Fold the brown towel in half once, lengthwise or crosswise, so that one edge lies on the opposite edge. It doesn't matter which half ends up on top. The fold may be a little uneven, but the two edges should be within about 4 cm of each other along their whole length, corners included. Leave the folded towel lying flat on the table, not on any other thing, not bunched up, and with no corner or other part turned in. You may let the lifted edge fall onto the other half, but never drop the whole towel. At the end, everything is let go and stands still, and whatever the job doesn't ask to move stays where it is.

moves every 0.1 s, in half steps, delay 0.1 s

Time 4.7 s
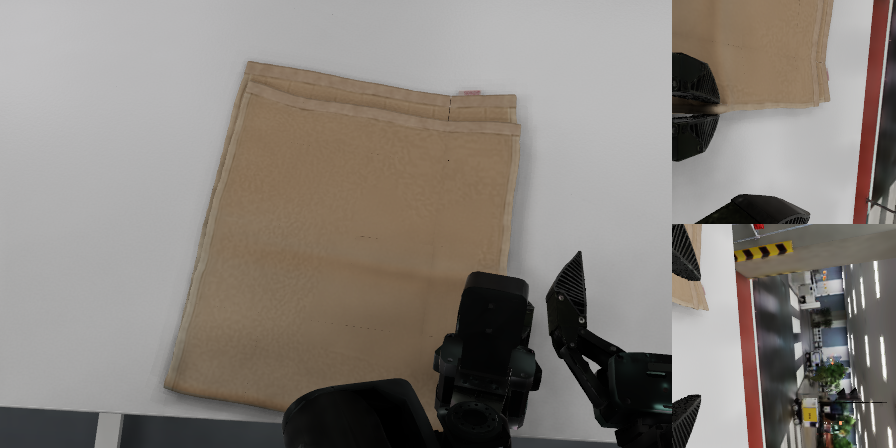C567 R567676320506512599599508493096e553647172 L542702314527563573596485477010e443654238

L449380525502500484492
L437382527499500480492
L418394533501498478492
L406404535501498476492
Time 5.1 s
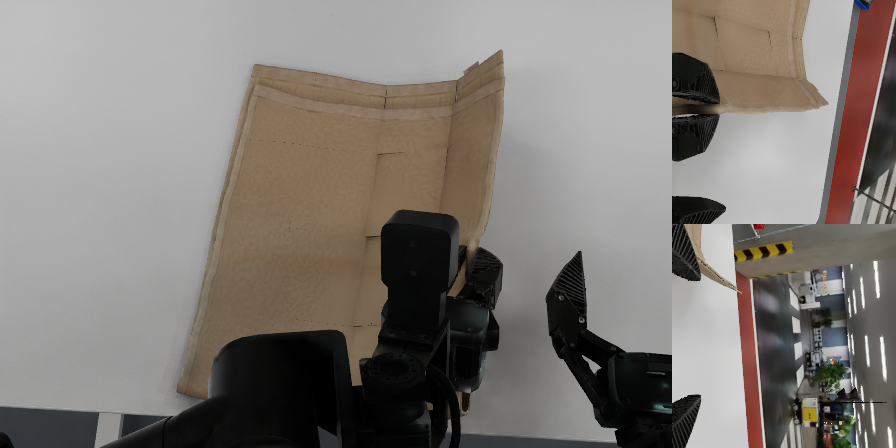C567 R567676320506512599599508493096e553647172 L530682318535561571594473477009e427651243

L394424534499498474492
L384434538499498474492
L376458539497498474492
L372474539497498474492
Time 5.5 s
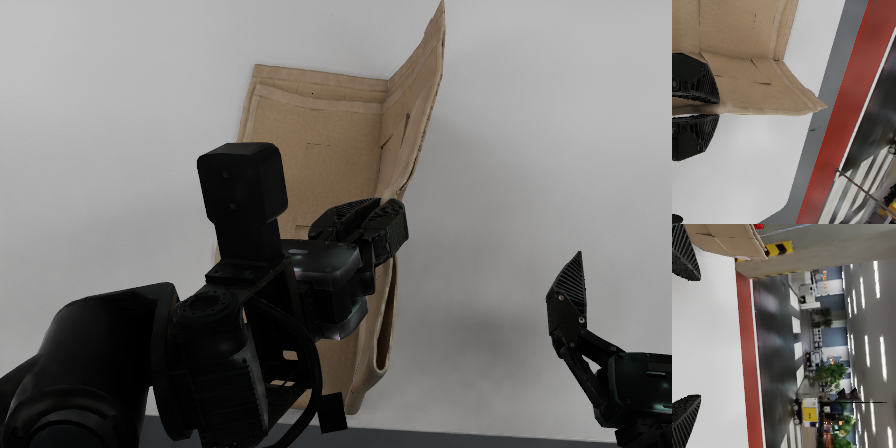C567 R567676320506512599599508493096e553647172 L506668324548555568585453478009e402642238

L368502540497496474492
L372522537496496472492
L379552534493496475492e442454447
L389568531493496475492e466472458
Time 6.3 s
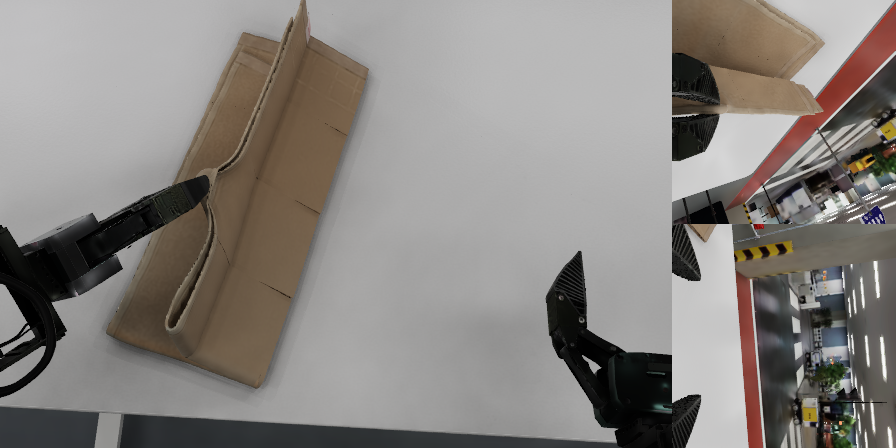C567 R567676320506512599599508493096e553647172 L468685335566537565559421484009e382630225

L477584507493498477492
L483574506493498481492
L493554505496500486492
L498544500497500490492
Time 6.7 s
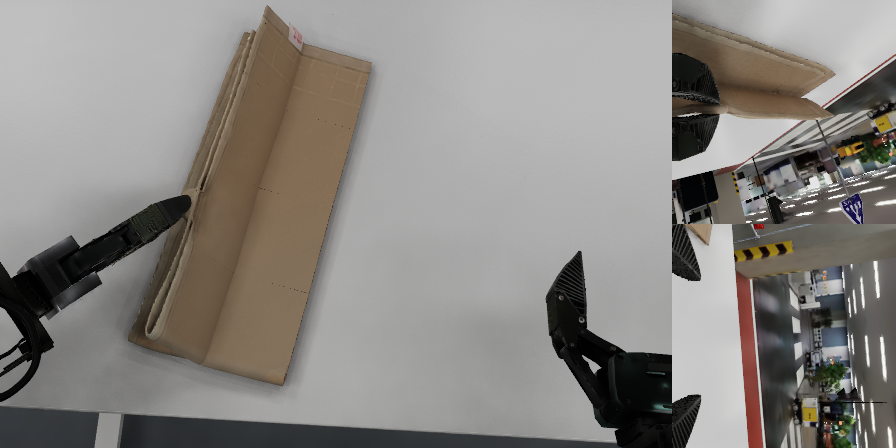C567 R567676320506512599599508493096e553647172 L463700336571529564545412489009e388636227

L501518504
L501504504
L504496503
L504496501
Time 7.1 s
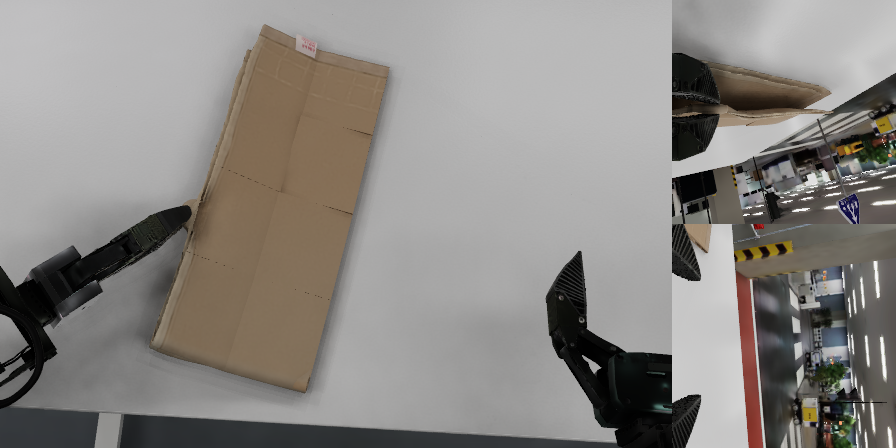C567 R567676320506512599599508493096e553647172 L462705336572527564543410490009e391638228

L504496501
L504496501
L504496501
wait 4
L500500500500500500518
L500500500500500500518
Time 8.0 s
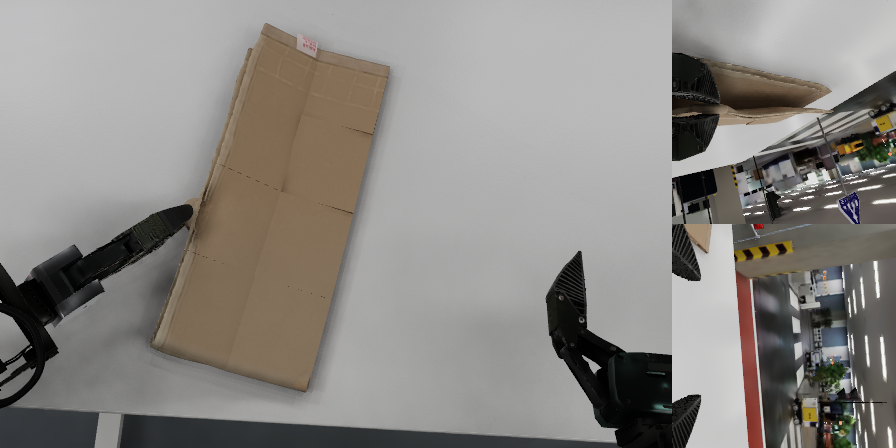C567 R567676320506512599599508493096e553647172 L462705336572527564543410490010e391639229

L500500500500500500515
L500500500500500500506
hold
hold
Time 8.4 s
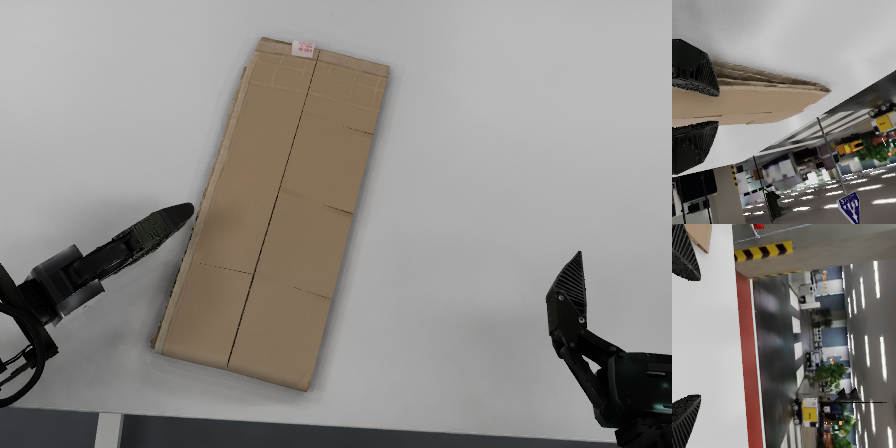C567 R567676320506512599599508493096e553647172 L462705336572527564543410490025e391639229

hold
hold
L483494492500500502511
L466486486501500504511
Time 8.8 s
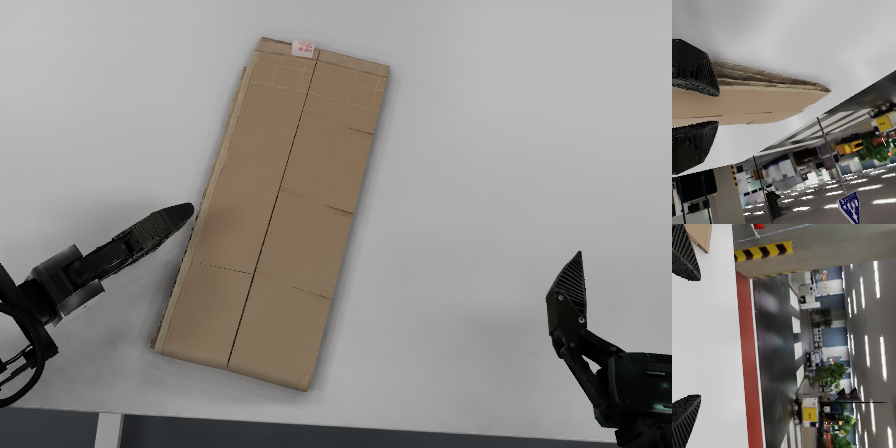C567 R567676320506512599599508493096e553647172 L462704336572527564543410490027e389637228

L450464476502500516524
L447444469505500526519
L461424463508502529529
L476420459508502531521
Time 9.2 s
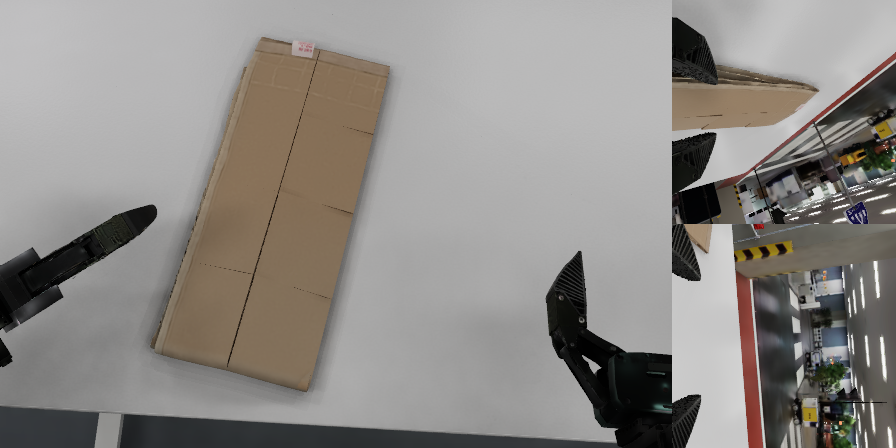C567 R567676320506512599599508493096e553647172 L453696332568534565554417487051e380628223

L490436467507502523521
L499458474502502514513
L498484486499500508507
L499494496
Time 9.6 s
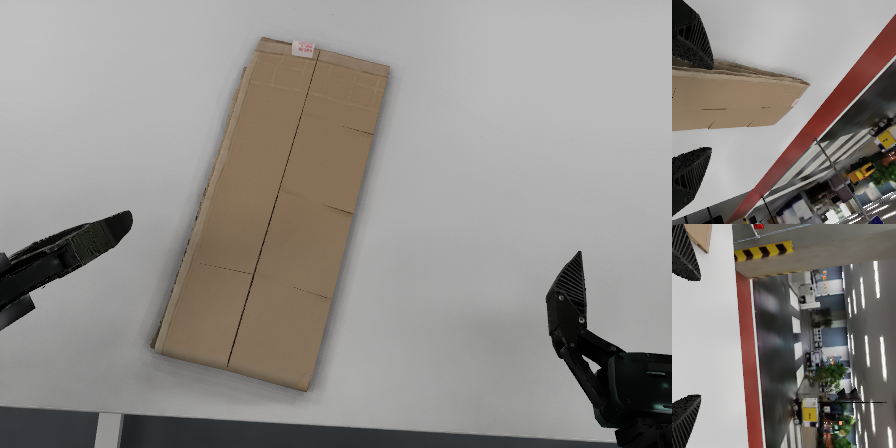C567 R567676320506512599599508493096e553647172 L450684327562542566566427484076e371615219

hold
hold
hold
hold
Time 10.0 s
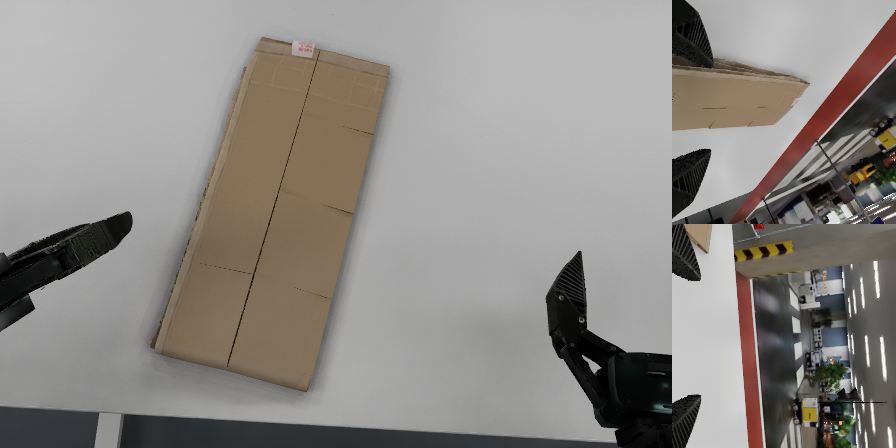C567 R567676320506512599599508493096e553647172 L450684326562542566566427484076e370614219

hold
hold
hold
hold
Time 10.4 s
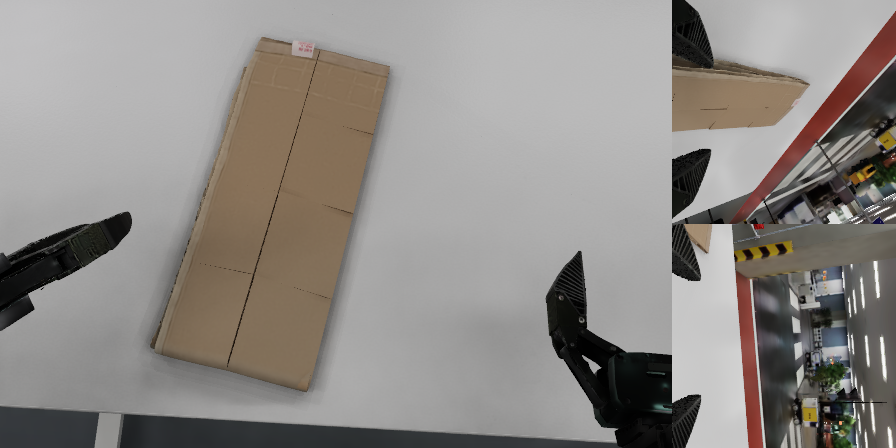C567 R567676320506512599599508493096e553647172 L450684326562542566566427484076e370614219

hold
hold
hold
hold
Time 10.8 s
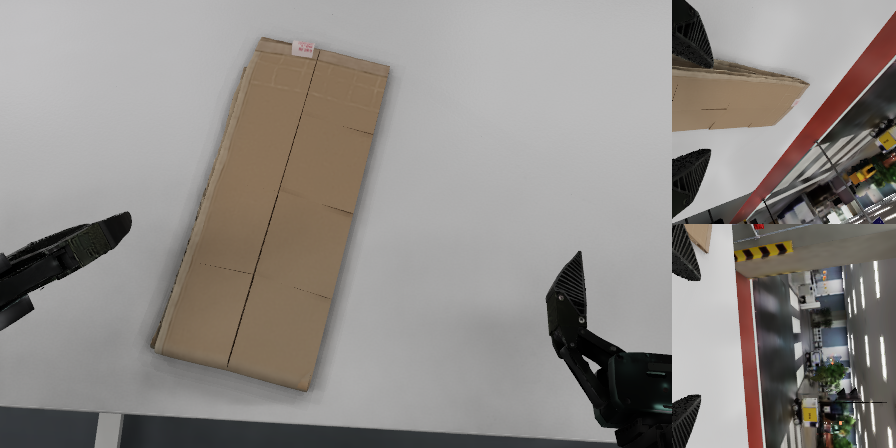C567 R567676320506512599599508493096e553647172 L450684326562542566566427484076e370614219

hold
hold
hold
hold
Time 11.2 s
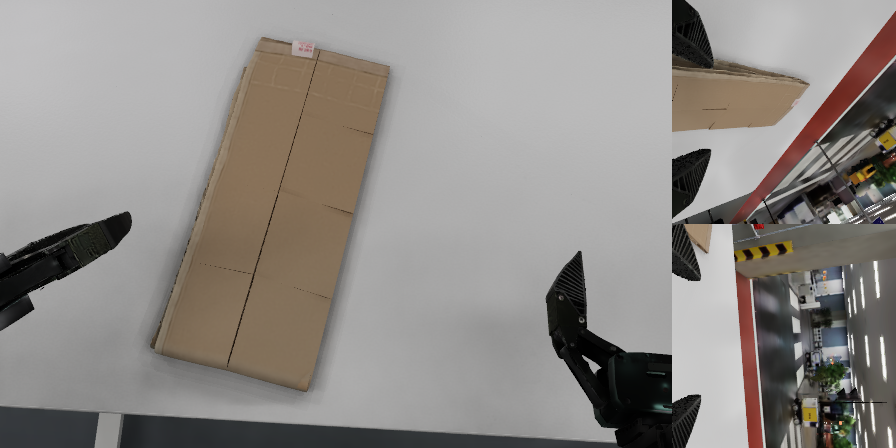C567 R567676320506512599599508493096e553647172 L450684326562542566566427484076e370614219

done
